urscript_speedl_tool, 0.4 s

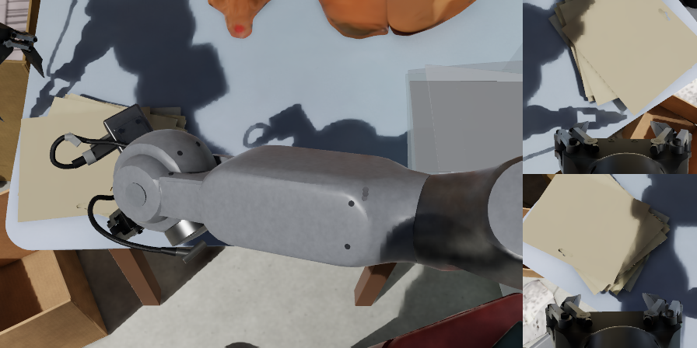R -141 878 346, -17 95 26, 83 0 55, 88. L -353 889 530, 19 98 -11, -55 1 -84, 88. Camera 934, 0 91 41, 100 0 0

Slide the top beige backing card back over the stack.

speedl(in_tool([-0.018, -0.002, 0.049, 0.00, 0.00, 0.01]), a=5) # right
rq_move(0) # right
speedl(in_tool([0.037, -0.034, 0.063, 0.00, 0.00, 0.00]), a=5) # left
rq_move(0) # left
